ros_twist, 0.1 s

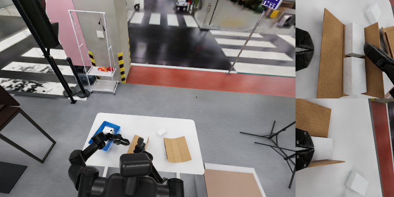R 457 -6 69, 73 -16 -67, -22 -98 -1, 0. L 461 142 19, 9 -76 -65, -98 3 -18, 0. Camera -95 -68 1330, 68 5 -73, 10 -99 3

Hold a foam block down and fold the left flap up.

right_twist: {linear: {x: 0.003, y: 0.001, z: -0.040}, angular: {x: 0.00, y: 0.00, z: 0.00}}
right_gripper: {position: 0.000}
left_twist: {linear: {x: 0.000, y: 0.000, z: 0.000}, angular: {x: 0.00, y: 0.00, z: 0.00}}
left_gripper: {position: 0.000}
